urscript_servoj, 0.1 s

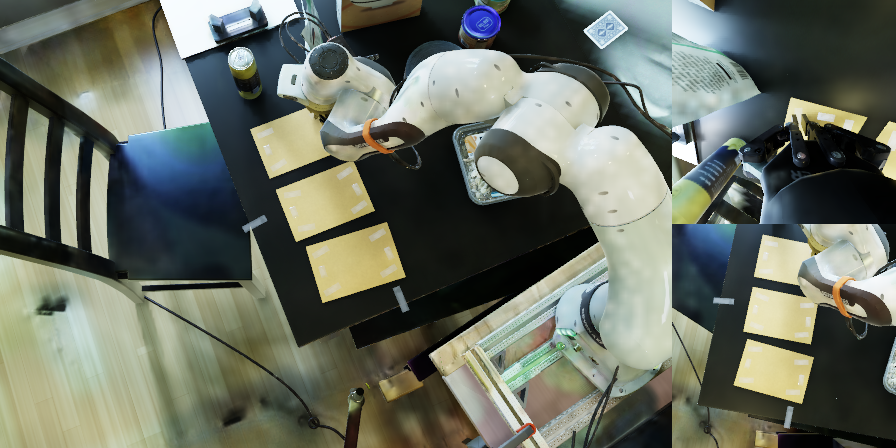R joints 9 56 9 -89 -22 154 -61, 704 210 21, 20 1 -98, -98 -7 -20, 13. Camera 152 485 1383, 22 -12 -97, -54 -84 -1
servoj([0.1545, 0.9740, 0.1546, -1.5484, -0.3828, 2.6832, -1.0623])
rq_move(217)

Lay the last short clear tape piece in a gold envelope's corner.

servoj([0.1519, 0.9777, 0.1562, -1.5482, -0.3819, 2.6886, -1.0649])
rq_move(239)
